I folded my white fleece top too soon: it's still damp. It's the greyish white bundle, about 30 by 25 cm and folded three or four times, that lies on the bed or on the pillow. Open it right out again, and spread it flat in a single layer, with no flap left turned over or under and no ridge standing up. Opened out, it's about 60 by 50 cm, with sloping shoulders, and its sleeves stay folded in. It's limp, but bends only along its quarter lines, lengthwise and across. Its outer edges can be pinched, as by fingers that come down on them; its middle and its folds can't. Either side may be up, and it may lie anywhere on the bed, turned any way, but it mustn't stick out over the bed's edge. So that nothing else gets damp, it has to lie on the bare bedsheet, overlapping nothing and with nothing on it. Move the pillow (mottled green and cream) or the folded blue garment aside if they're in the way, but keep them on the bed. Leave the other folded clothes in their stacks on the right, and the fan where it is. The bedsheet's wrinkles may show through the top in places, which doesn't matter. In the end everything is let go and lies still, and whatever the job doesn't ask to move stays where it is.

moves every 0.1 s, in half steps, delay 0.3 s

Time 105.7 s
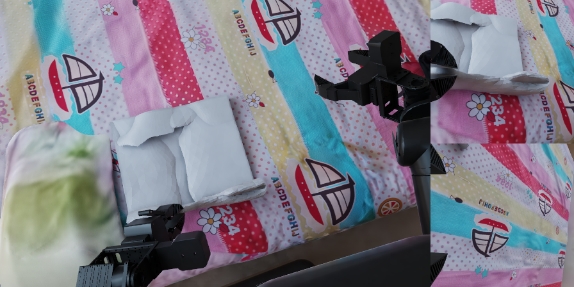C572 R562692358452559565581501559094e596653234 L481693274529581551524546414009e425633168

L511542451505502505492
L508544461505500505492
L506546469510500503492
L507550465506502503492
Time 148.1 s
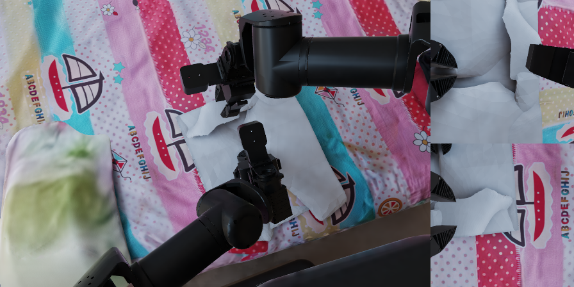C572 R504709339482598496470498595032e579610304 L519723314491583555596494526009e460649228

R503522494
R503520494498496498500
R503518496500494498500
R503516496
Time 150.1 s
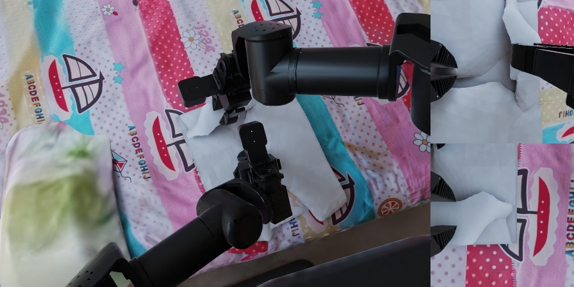C572 R503717337484598493462500593032e575613303 L519723314491583555596494526009e459648230

R500514500
R500512498
R500512498
R500514500
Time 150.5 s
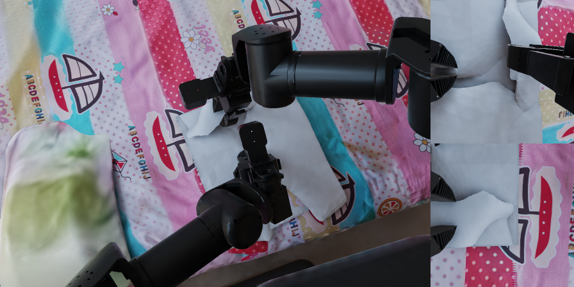C572 R504720337484598493462500593032e574614302 L519723314491583555596494526009e459648230

R500512500
R502512500
R502514500
R502514498
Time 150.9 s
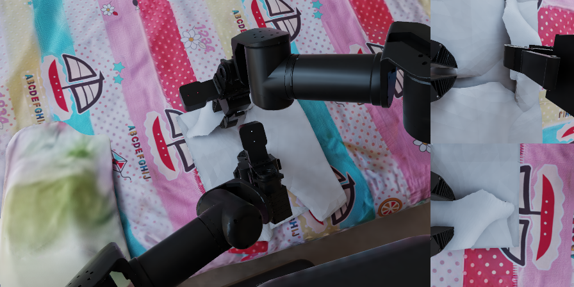C572 R503722337484598493462500593032e573615301 L519723314491583555596494526009e459648230

R502514498
R502516498
R500500500
R500500500
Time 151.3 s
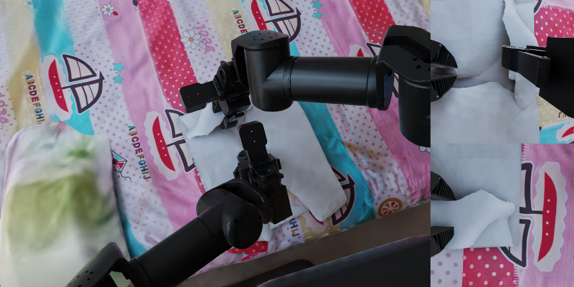C572 R503724337484598494462500593032e572617300 L519723314491583555596494526009e459648230

R500500500
R502498500
R502496498
R502496498
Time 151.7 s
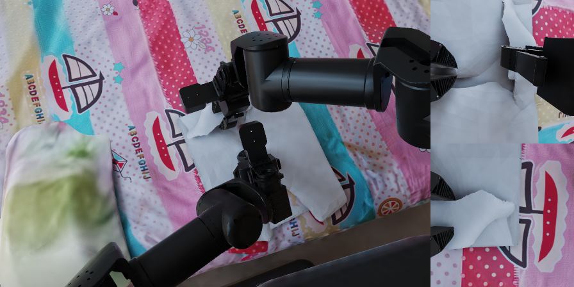C572 R503725337484598493462500593032e571617300 L519723314491583555596494526009e459648230

hold
R502496500500500500468
R502492500500500500468
R502492500500500500478
R502496500500502500484
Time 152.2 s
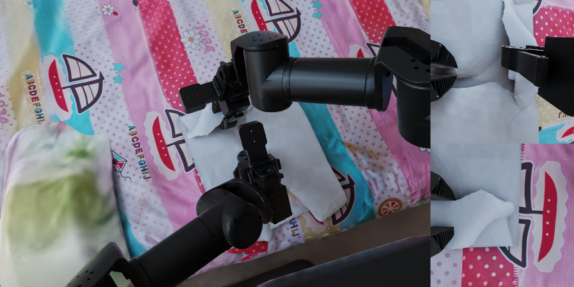C572 R503724337484598494462500592027e572617300 L519723314491583555596494526009e459648230

R502498500500502500485
R502498500500500500485
hold
hold
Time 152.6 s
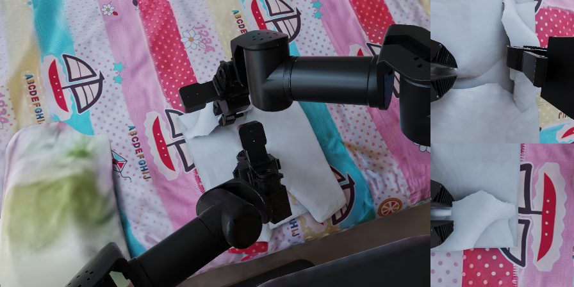C572 R503723337484598494462500593016e572616301 L519723314490583555596494526010e459648230

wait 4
R500494502
R500488502
R500488502
R499488504
R497486508
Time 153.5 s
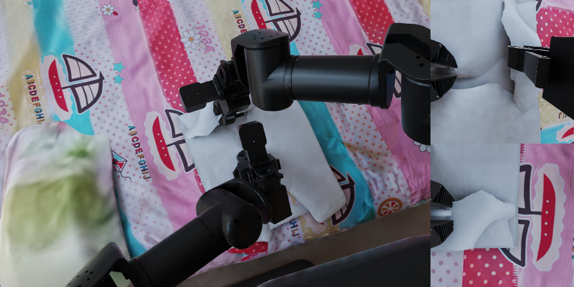C572 R503722337484598494462500592015e573616301 L519723314490583555596494526010e459648230

R497486508
R497484510
R497486508500502500491
R497486508500502500491
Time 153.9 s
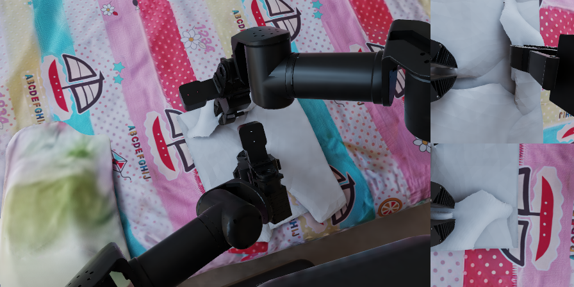C572 R503720337484598493462500592011e573615302 L519723314491583555596494526010e459648230

R497486510500500500491
R496484512
R496486512
R494484515
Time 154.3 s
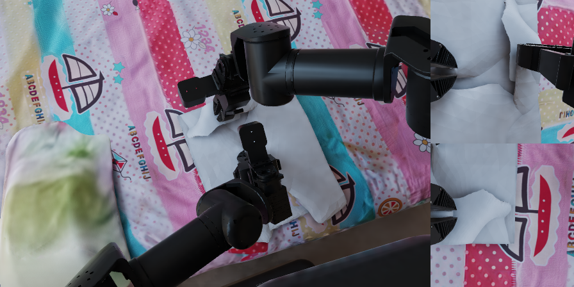C572 R503718338484598493462500592009e574613302 L519723314491583555596494526010e459648230

R494482517
R493484519
R491482521
R488480525
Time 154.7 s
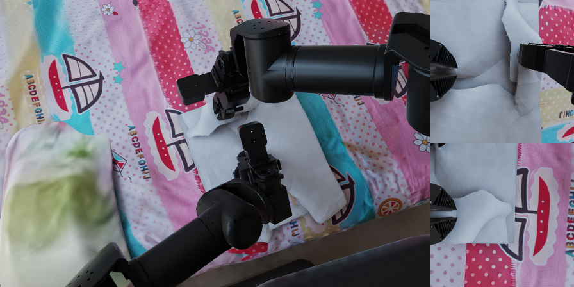C572 R503717338485598492462502592009e573613303 L519723314491583555596494526010e459648230

R488482525
R488482525
R488480529 L501504496
R488478529 L501504496
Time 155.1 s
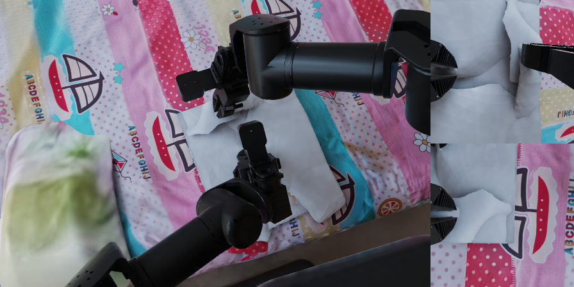C572 R503716339485598491462502592009e573612303 L519722314491582556596494526009e459648230

R490482527506502503491 L501504494
R491484523506502503491 L503506492
R491484523506502503491 L503506490
R491484523506502503491 L503506490
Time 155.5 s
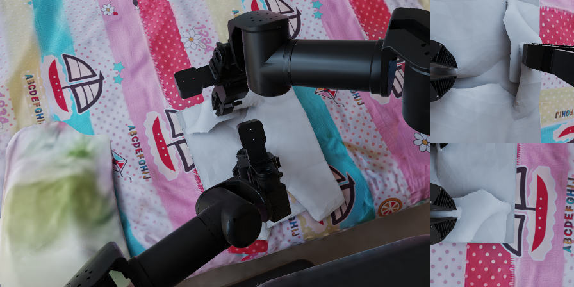C572 R502715340485598490461503592009e572612303 L519722315490582556596494526009e459648230

R491484523506502503491 L503506492
R491484523506502503491 L503506490
R491484523506502503491 L503506490
R491484523506502503491 L503506490
R493486519506502503521 L503506490
R494490515506502503521 L503506490
R497480508504500503517 L503504492
R501476492500500500507
R508464501500510502500
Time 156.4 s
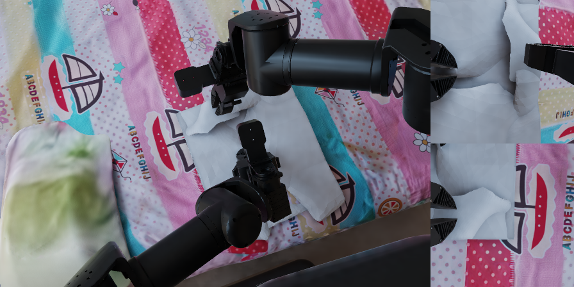C572 R502714341484598492462501593018e572611303 L519722315490582556596494526009e459648230

R514460504499518504500
R525472512499526506500
R529482510499532508500
R535492507497536508500
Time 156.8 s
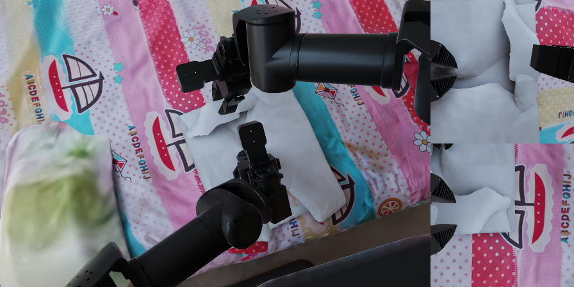C572 R504709341483598493467501594029e576609304 L519723314491583555596494526009e459648230

R534494505495536507500
R533492507495536507500
R533492509497536508500
R533492507497536508500
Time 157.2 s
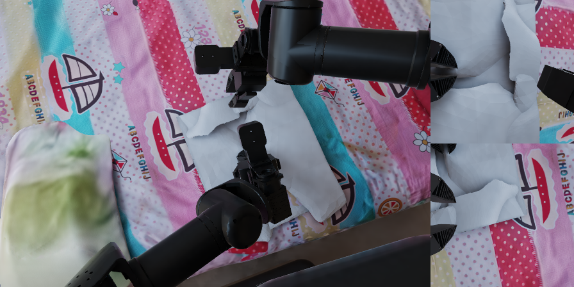C572 R511706344478597497491501600029e586610304 L519723314491583555596494526009e459648230

R534494505495536507500
R534496503495536507500e532534472
R534498501497536508500e531540470
R531502494497536508500
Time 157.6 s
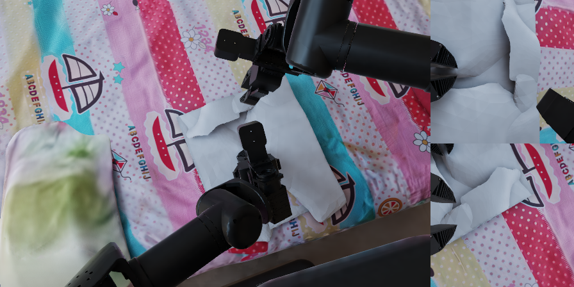C572 R519705346473596502518503598029e594613301 L519723314491583555596494526009e459648230

R531504492495536507500
R528506488495536507500
R530508486497538508500
R529510482495538507500
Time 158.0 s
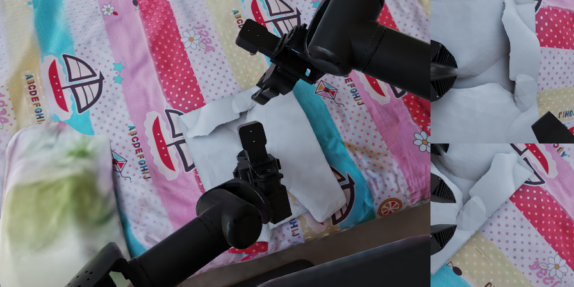C572 R526705346470595507543507590029e600620295 L519723314491583555596494526009e459648230

R529514478495536507500
R523514477497536508500e527532453
R526516473495538507500e531526452
R531516478495538507500
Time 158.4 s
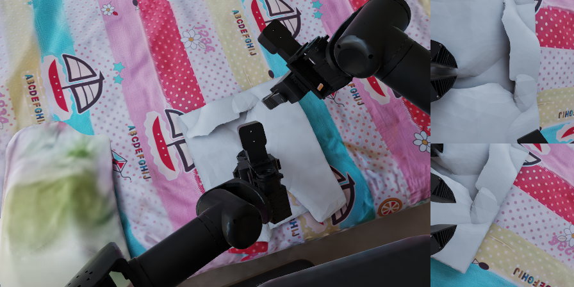C572 R533706343469594514565511575029e606628286 L519723314491583555596494526009e459648230

R532516476497536508500
R528518476497536508500
R524518475495536507500
R517524482497524506500
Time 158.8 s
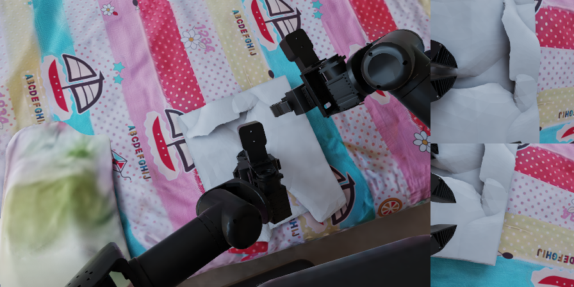C572 R539709339469593520582516554029e611634276 L519723314491583555596494526009e459648230

R507526491499510504500
R503524496500504502500
R500520498498504500500
R501518496
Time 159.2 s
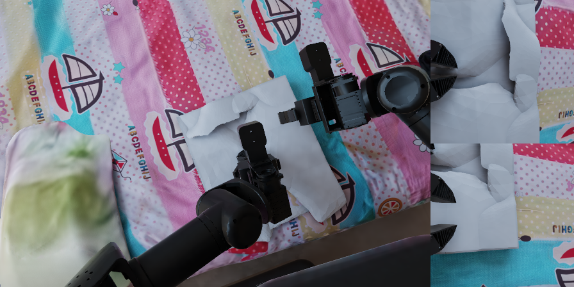C572 R543713335470592525591520537029e614639266 L519723314491583555596494526009e459648230

R500516498500504502500
R500514498
R501518494
R500512498500502500500
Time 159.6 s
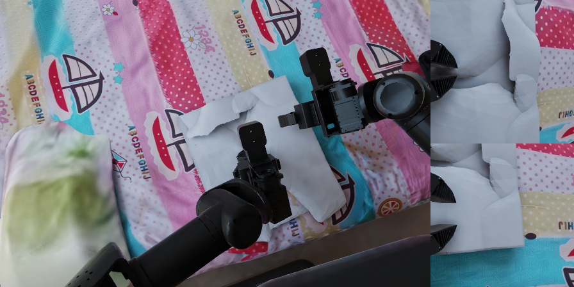C572 R544717335470592525592521534029e613640265 L519723314491583555596494526009e459648230

R500508498
hold
hold
hold
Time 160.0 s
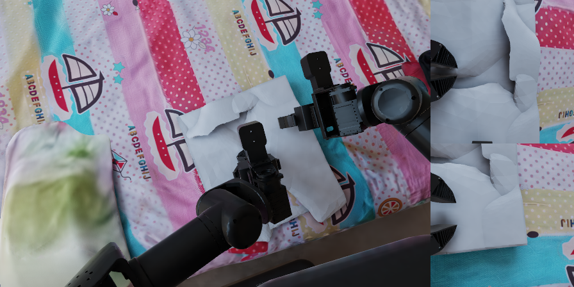C572 R544719334470592525592521533029e613640264 L519723314491583555596494526009e459648230

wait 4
R500504498
R500510498
R501510496
R501512494
R501514494
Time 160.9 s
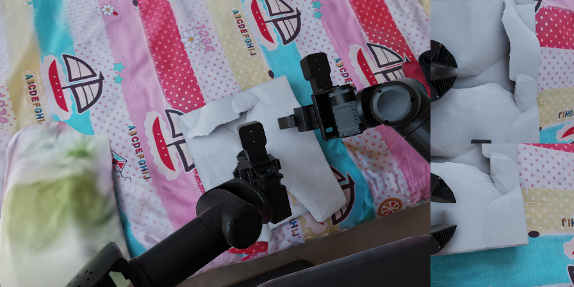C572 R544720334470592526592521533029e613641263 L519723314491583555596494526009e459648230

R501512494
R501514494
R501518494
R500500500
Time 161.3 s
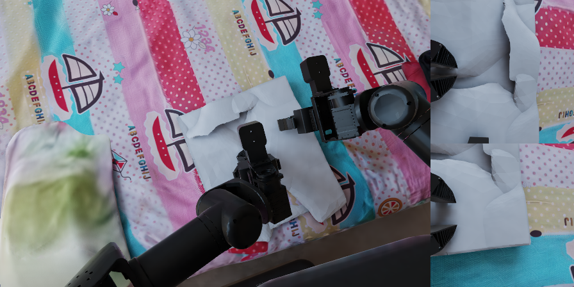C572 R544722334470592526592521533029e613641263 L519723314491583555596494526009e459648230

R500500500500500500500
hold
R500502498
hold
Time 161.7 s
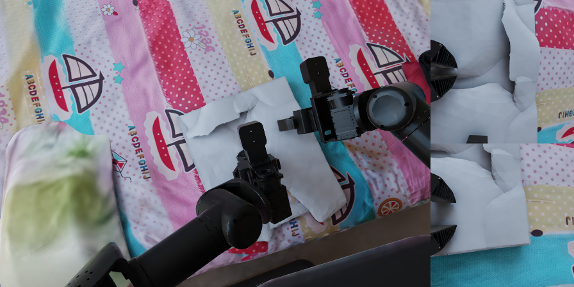C572 R544723334470592526592521533029e613641263 L519723314490583555596494526009e459648230

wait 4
R500502498
R500504500
hold
hold
hold
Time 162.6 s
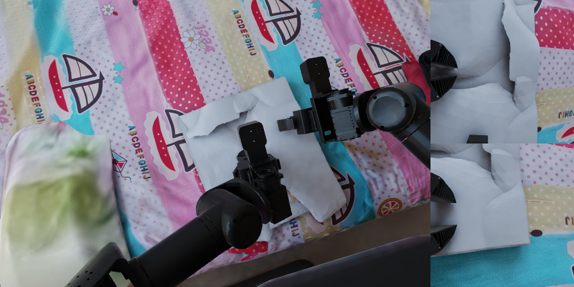C572 R544724334470591527592521533030e613641262 L519723314490583555596494526009e459648230

hold
R500502500
R500504500
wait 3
L500496500
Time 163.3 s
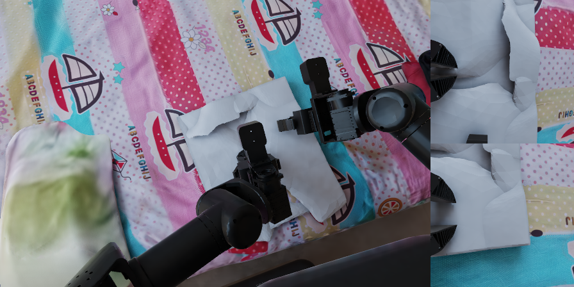C572 R544724334470591527592521533030e613641262 L519723314490583555596494526009e459648230

L498492500
L496488499
L496486499
L494486499
L494486499502498500491
L492486501
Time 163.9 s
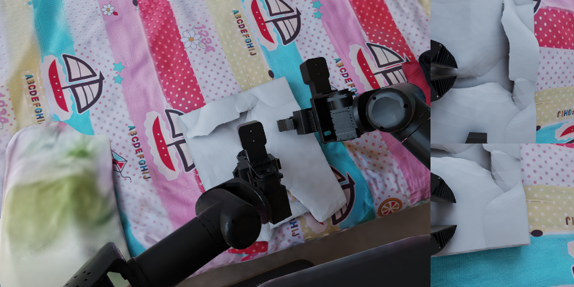C572 R544724334470591527592521533030e613641262 L519721314491583555596493526009e458648230

R500500500 L490488501
L490488501
L490488501
L490486501
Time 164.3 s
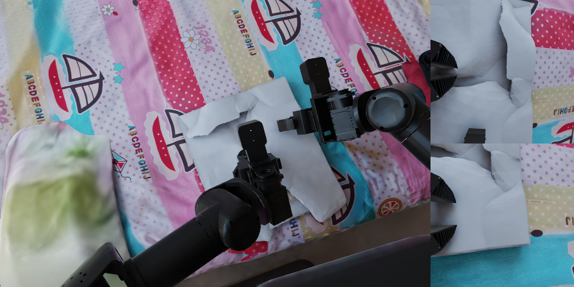C572 R544724334470591527592521533030e613641262 L519718313492582556596492526009e457648230

L500500500500500500491
L500500500
hold
L498496500
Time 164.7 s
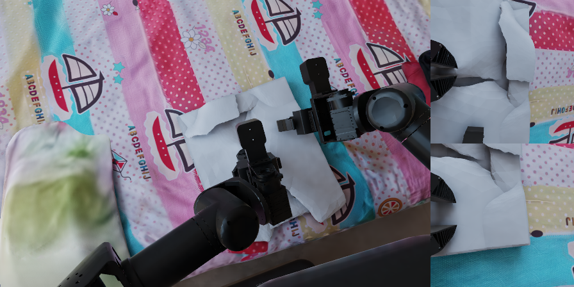C572 R544724334469591526592521533030e613641262 L519717313492582556596492526009e456647229

hold
hold
hold
hold
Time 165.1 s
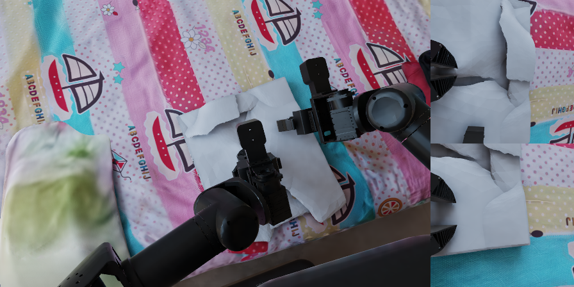C572 R544724334469591526592521533030e613641262 L519717313492582556596492525009e456647229

L496494501
L494490501
L492488503
L490488503
L490486503
R504500501 L490486503
R504500501 L491490505
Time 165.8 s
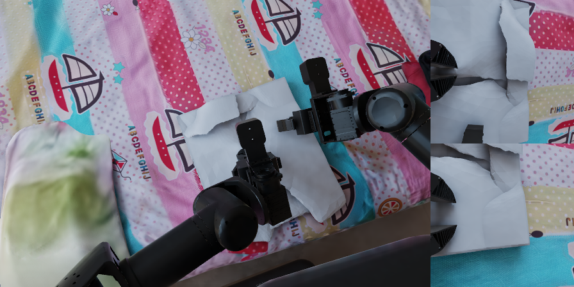C572 R544724334469591526592522533030e613641262 L519715313493582556596492525009e455647229

R506500501 L493496505
R506502503 L495496503
R506502503 L495496503
R506502503 L495496505
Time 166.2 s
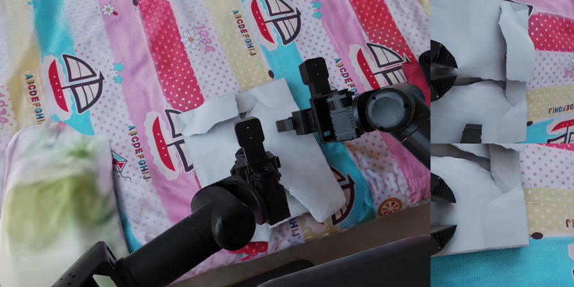C572 R543724334469591526592522533030e613641262 L518714313492583556596492525009e454647229

R506502503 L495496505
R506502503 L495498503
R506502503 L495498503
R506502503 L495496505
R506504503 L495496505
R506504503 L495496505
R506504503 L495498503
R506504503 L495498503
R506504503 L495496505
R508490503 L497510506
R509476505 L499524506
R509470507 L501530504
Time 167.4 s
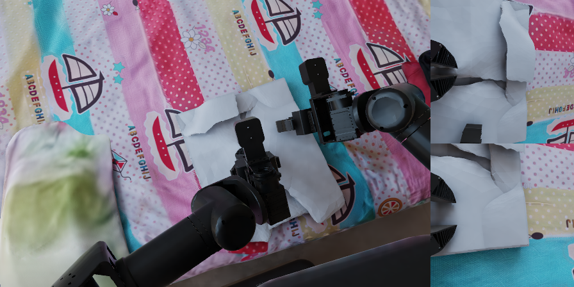C572 R543724334469591526592522533030e613641262 L518713313492583556596492525009e454647229

R507468509500504500500 L503526505
R507478507494518499500 L503516505
R505486507490530499500 L503506505
R499492504486534500500 L503500505
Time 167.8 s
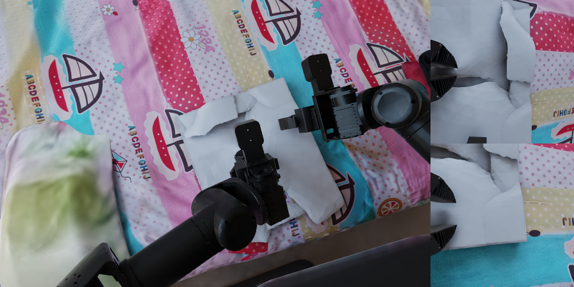C572 R545720334470592526592521532030e613641262 L518719313492583556596493525009e456647229

R503492507486536500500 L503500505
R505490509488536500500 L503500505
R503490508488536500500 L503500505500500500491
R503492507488536500500 L503500505
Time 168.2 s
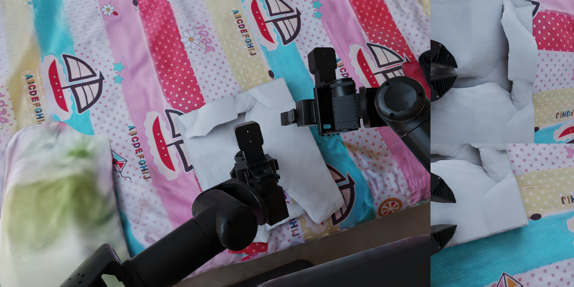C572 R546717334477594524597521511030e609644260 L518720313491583556596493526009e457648229

R501492506488536500500 L503500505
R501492506488536500500 L503500505502498500491
R501492506488534502500 L503500505
R501492506488534500500 L504500503
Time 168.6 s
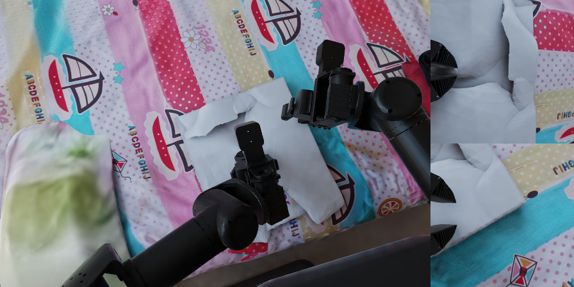C572 R547716335484597520597519483030e602648258 L518721313491583555596493526009e457648229

R503492508486536500500 L503500505
R497492508488536502500e490498511 L503500505500500500491e500494512
R499492508488536500500e498496514 L504500503e500494512
R499498504488532496500 L503498505
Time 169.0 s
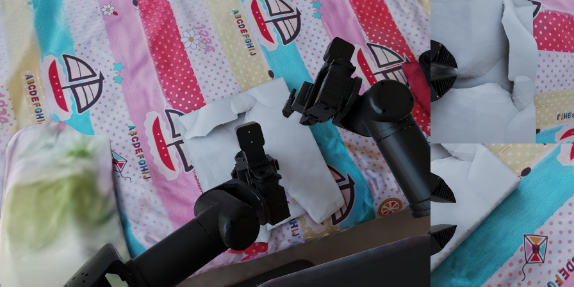C572 R548715335490599514589515457030e596650256 L518722313490583555596494526009e458648230

R493500507488532500500 L503498505
R493504505488532500500e486498514 L501496504
R495506505490530499500e505492523 L501496504
R495504503494520499500 L501496504
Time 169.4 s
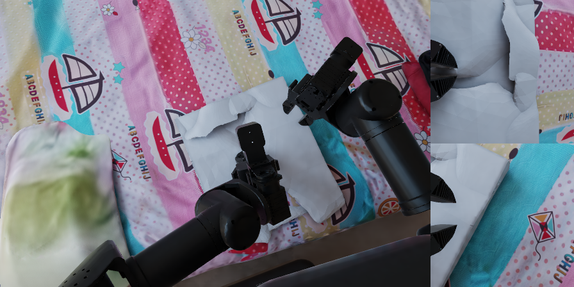C572 R548715336493600506575509434030e593650258 L518722313490583555596494526009e458647231

R496504501494520499500 L501498504
R493506503490524499500 L501498504
R493506503492520499500e508486529
R499500506498510498500
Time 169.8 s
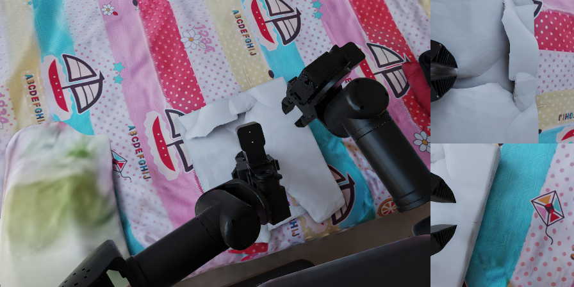C572 R548717336494600500560504420030e591650260 L518722313490583555596494526009e458647231

R499498504
R501496506
R501496508
R501496506
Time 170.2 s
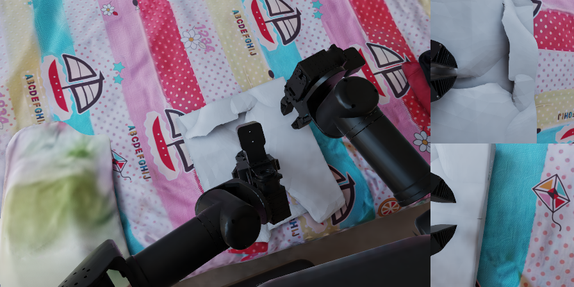C572 R547718335495600496551500414030e592648264 L518722314490583555596494526009e458647231

R501496504
hold
hold
hold
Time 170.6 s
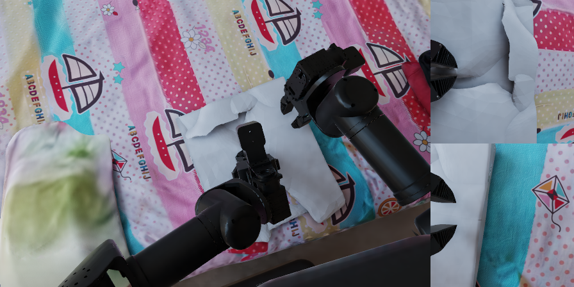C572 R547718336495600497551500414030e592648264 L518722314490583555596494526009e458647231

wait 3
R498496500504486499506 L500498498500500502519
R496492497510470497506 L500496498500500502519
R495490495514464498505 L500494498500500500515
R495494489512464498500e550484505 L499496496500500500506
R494494487510464497500e551480511 L497492493
R493492489513464496500 L497488492
